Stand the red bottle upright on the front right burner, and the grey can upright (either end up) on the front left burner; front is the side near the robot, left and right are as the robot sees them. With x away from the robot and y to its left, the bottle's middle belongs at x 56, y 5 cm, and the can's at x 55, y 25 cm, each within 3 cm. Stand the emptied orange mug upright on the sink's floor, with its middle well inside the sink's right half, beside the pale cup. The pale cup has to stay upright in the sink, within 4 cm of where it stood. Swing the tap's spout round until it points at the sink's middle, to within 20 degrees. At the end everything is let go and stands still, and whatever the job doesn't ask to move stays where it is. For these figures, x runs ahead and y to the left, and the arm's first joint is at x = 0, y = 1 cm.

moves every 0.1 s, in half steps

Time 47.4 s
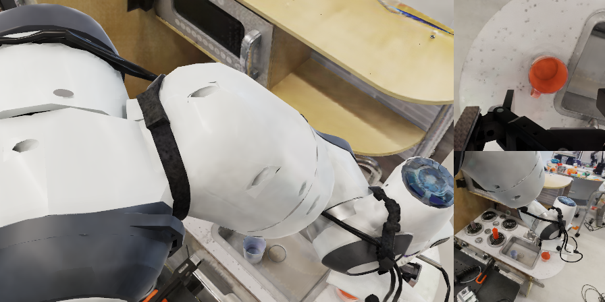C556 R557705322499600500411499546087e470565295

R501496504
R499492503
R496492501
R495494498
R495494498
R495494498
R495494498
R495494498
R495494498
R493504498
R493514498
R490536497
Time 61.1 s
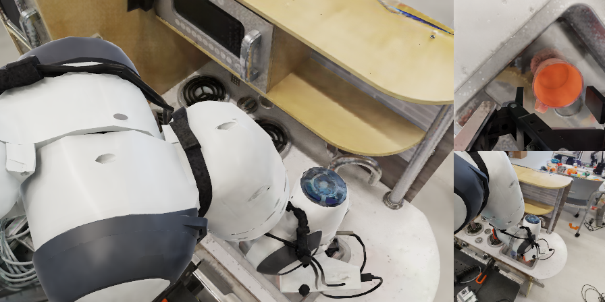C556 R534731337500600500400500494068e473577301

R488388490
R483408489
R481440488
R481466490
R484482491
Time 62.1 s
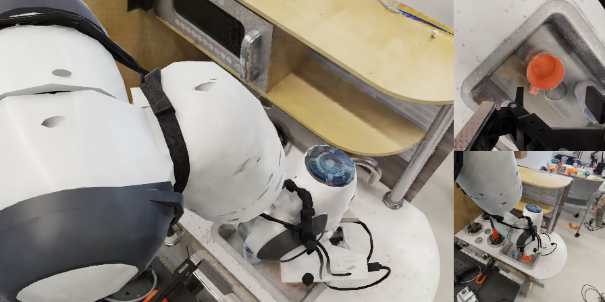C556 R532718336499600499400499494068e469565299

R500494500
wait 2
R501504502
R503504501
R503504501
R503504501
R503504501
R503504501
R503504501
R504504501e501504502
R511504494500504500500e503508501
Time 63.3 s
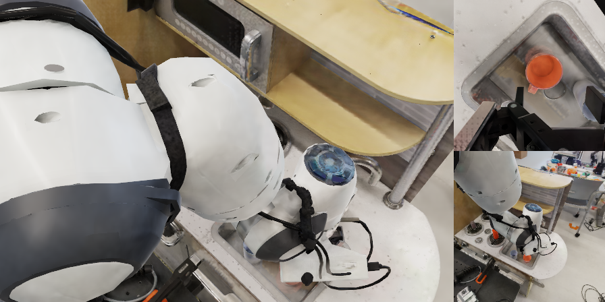C556 R532717336499600500400499495068e469564299

R522504486501506504500e504512501
R534504477501506508500e506516500
R549504470502506512500e510524498
R559502468505506515500e513532500
R565502474510506516500e515540501
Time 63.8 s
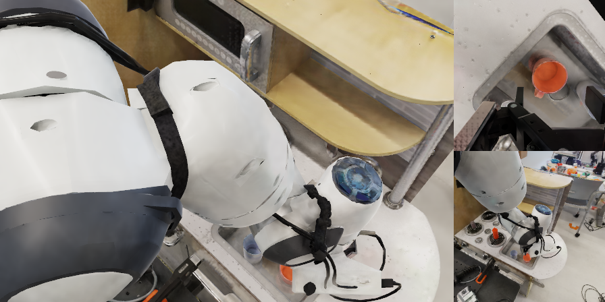C556 R536715332493600504400493501068e470564298

R567502484515506518500e517546500
R568500499523504517500e519552500
R570494517531502516500e519556500
R574484533539500514500e519560500
R578472551546498509500e519560500
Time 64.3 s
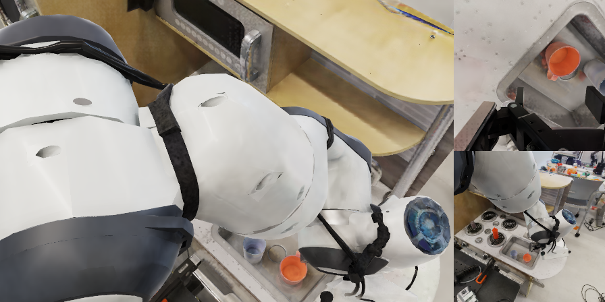C556 R546711333483596525402482503068e472569296

R583460564553494504500e519562500
R586448573557490499500e517562500
R588438579557488492500e516562498
R588432579557488486500e515560499
R583428576553488483500e515558499
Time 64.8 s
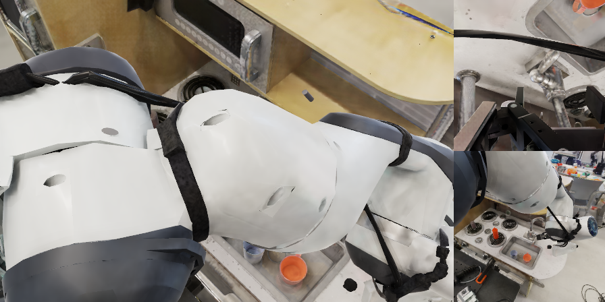C556 R558699346484582555401484495068e474574295

R574430569548488480500e513554500
R563438558540488481500e511550500
R550452546532488482500e510546503
R537472531521490488500e508542504
R522492520511492494500e506538506
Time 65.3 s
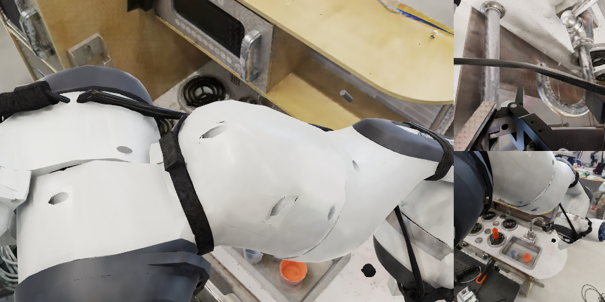C556 R569684356491565575401499489068e475578294

R512506510503492497500
R507512508501494497500
R504512505500494500500
R502512506500494500500
R502510506500494500500
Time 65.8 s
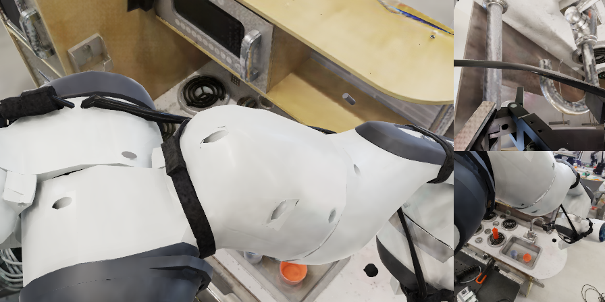C556 R570684357490564576401500488068e475579294

R504510505
R506508504
R506504504
R503500503
hold
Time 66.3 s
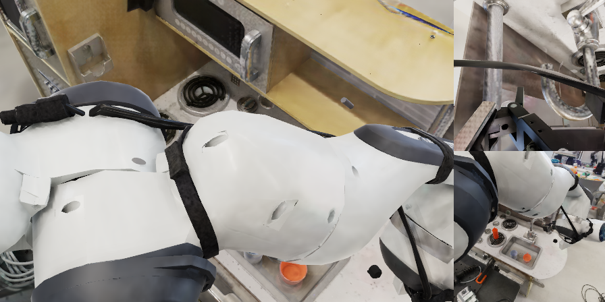C556 R571686357489564576401500486068e475582294

R499496498
R499496496
R497498497
R497496499
R497496499
R497498499
R497498499
R497498499
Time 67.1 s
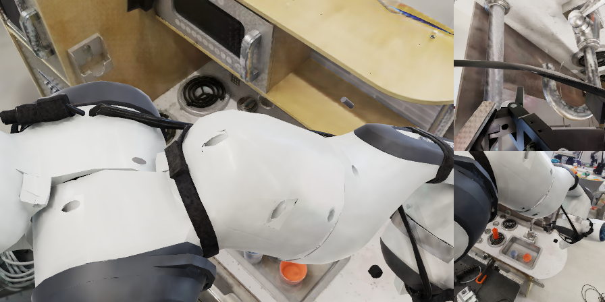C556 R571686357489564576401501486068e475582295

R495504508501500502487
R493512517501500502487
R493526532500502500488
R492538543
R494544549
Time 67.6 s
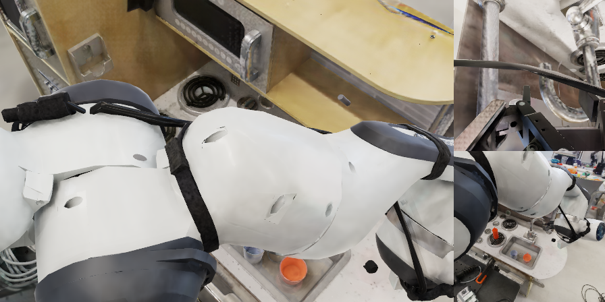C556 R569688361488564576401499485056e475583296

R499544545
R505538538
R513530531
R516526526
R517522524
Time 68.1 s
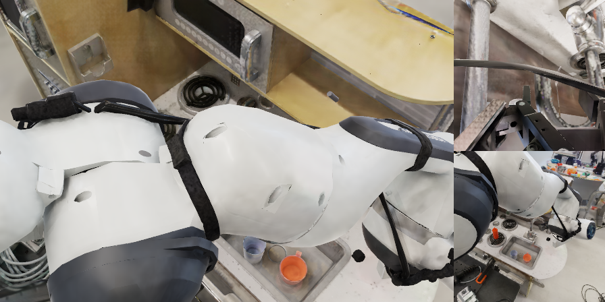C556 R567693366487564576401499484056e475586299

R516520522
R517522524
R517522524
R516520522
R517516517
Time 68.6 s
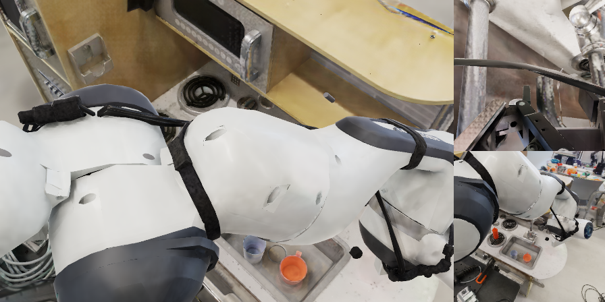C556 R567694368487564576401499484056e475589299

R517512513
R517510511
R517510511
R514508510
R508508505
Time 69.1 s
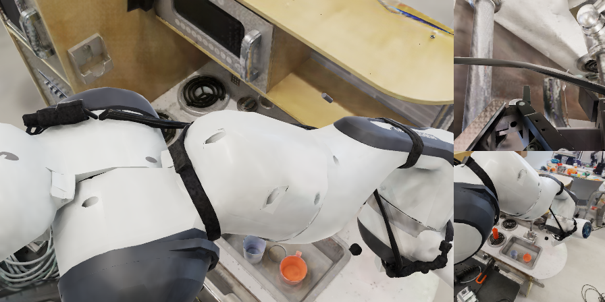C556 R568696370490564576401500486056e475590300

R504504501
hold
hold
hold
hold
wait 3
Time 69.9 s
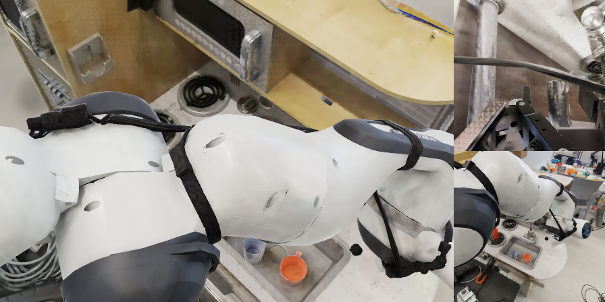C556 R569696370490564576401501487056e475592300

R496498499
R496498499
R496500499
R496500499
hold
R497500499499498503460
R497500499499498503460
R497500499498498501460
R497500499498498501460
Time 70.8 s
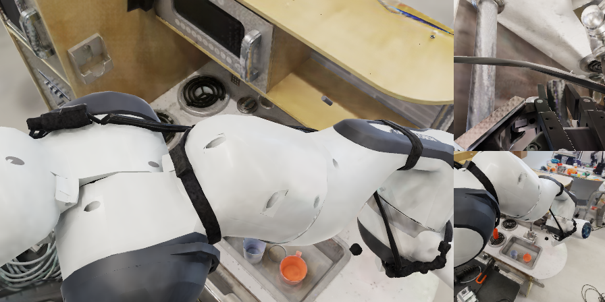C556 R569696370490564576401500487024e475592300

R497500499498498501473
R497500499498498501480
R497500499498498501480
R497500499498498501480
hold
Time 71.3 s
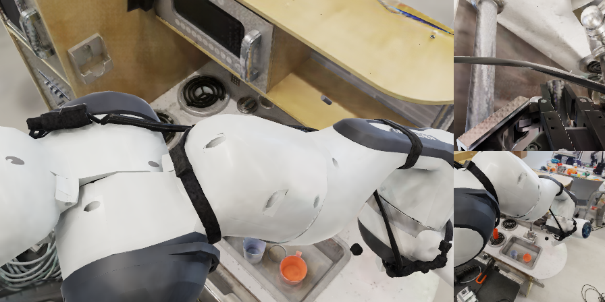C556 R569696370490565576401500487020e475592300

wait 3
R496500495
R495500493498502501490
R491500480496506501490
R487502469494510500490
R474502452489516500490
R464504434485522499490
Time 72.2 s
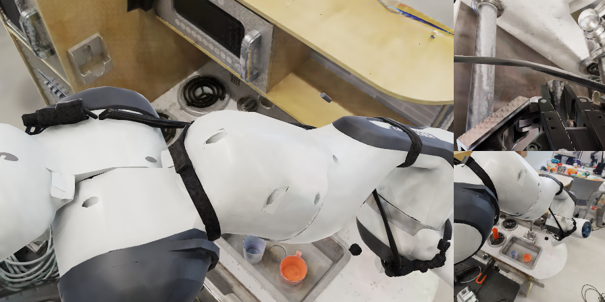C556 R569696369491566575401500488020e475590300

R445506424481528500490
R428506418480530499490
R410506422478530499514
R393508428478528499500
R378506444477526500507
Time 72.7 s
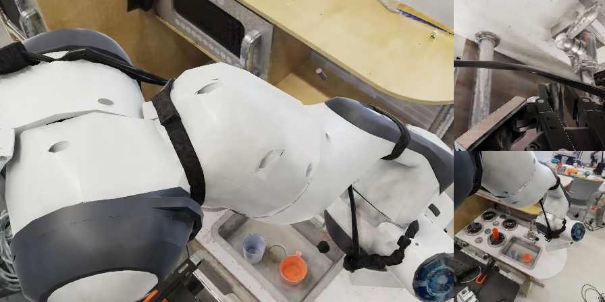C556 R562697358503574567400499506030e472572301

R369506460477526500500
R378498480478524499492
R391492493480522499500
R411490494482520498500
R438490488488514496500
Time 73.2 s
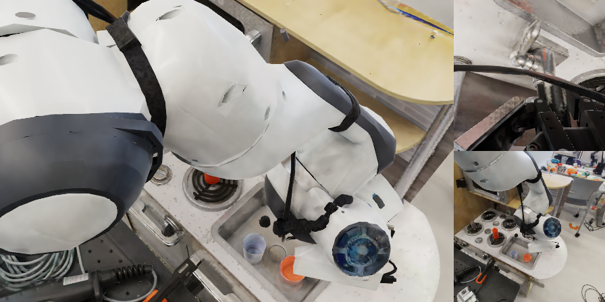C556 R546699358509581558402497519027e465560305

R450492486488512496500
R459492485490512495500
R463494486490514497500
R462494490490512497500
R462494490490512497500
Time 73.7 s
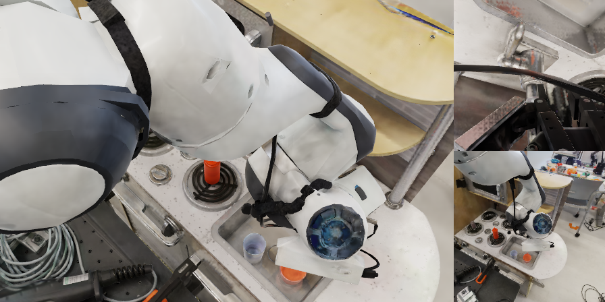C556 R541698359511583555403498523027e463557307

R468492488492510496500
R468492488492512496500
R468492488490512497500
R470492487490510497500
R474492486493508498500
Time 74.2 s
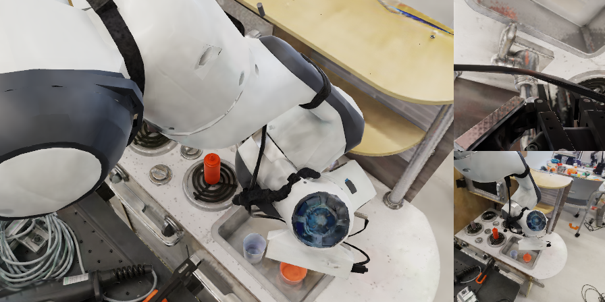C556 R539699361513584553403498526027e462556309

R477492483493508498500
R480492480495508498500
R482492479495508498500
R482492479495508498500
R483492483495504498500
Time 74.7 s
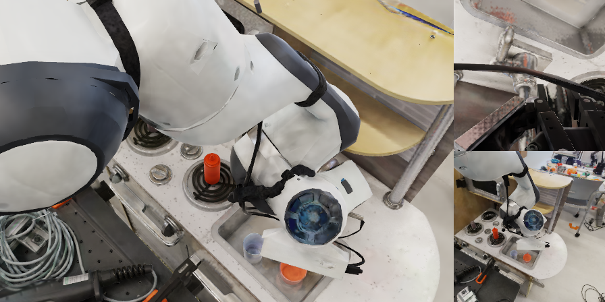C556 R537698359514585551404498529027e461555309

R485492488
R492496495
hold
hold
R504504501
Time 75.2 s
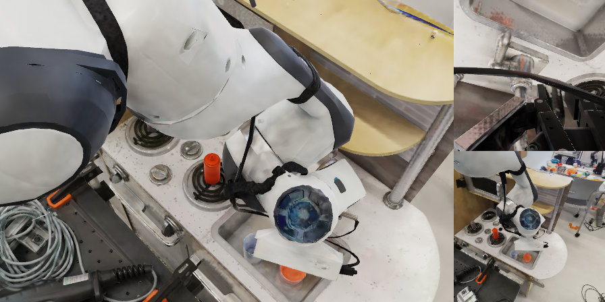C556 R535697358515585550404500529027e460553309

R505504502
R505504502
R505504502
R505504502
R505504502
R505504502
R505504502
R504502501502500499516
R504500499502500499516
R502488493502500499523
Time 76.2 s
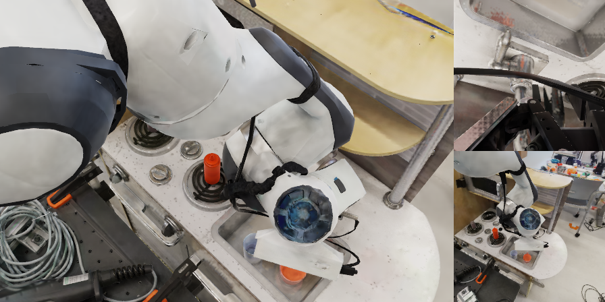C556 R535697358515585550404500529040e459552309

R499478485502502499511
R495456474502502499512
R490434461500500500506
R481416454500500500506
R472408446
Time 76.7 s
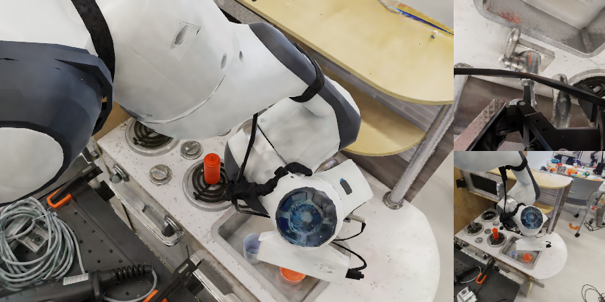C556 R538691355518585550405502531055e458549307

R466420453
R462436460500496506500
R465458472501498508500
R470476481501498508500
R474486486501498508500
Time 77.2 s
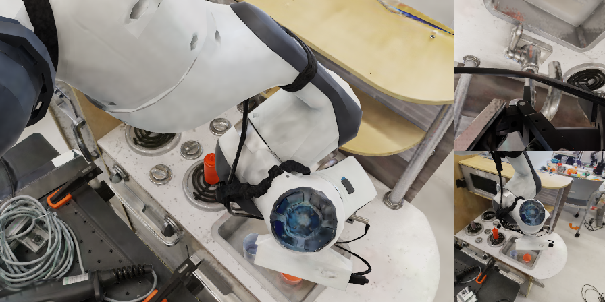C556 R536683350518584550405503530055e453542303

R477490489500498506500
R480490490500498506500
R481488490500498506500
R484488491
R489488493
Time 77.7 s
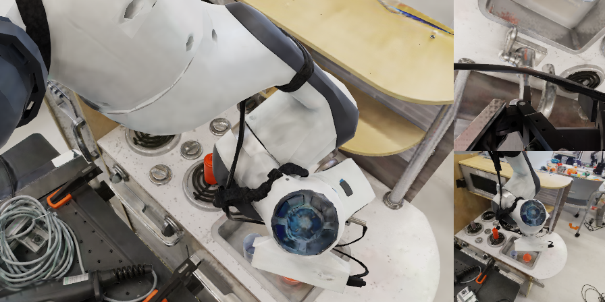C556 R534683349516585551404501529055e453541303

R494490496
R497496499
hold
R503504501
R503504501
R503504501
R503504501
R503504501
R503504501
R503504501
R503504501
R503504501
R503504501
R503504501
R503504501
R503504501
R503504501
R503504501
R503504501
R503504503
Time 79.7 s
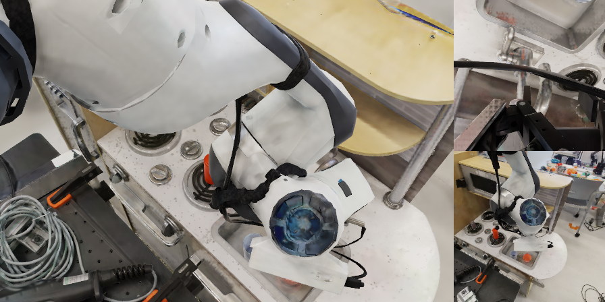C556 R532681349515585551404500529055e451539302

R505502502
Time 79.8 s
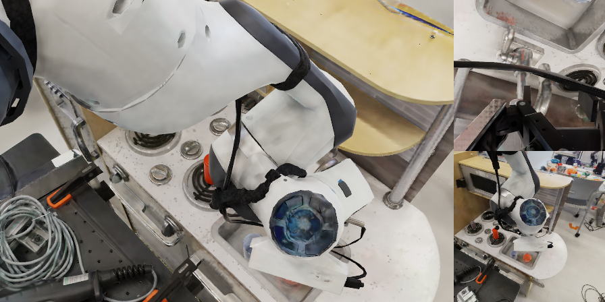C556 R532682349515585551404500529055e452539302

done
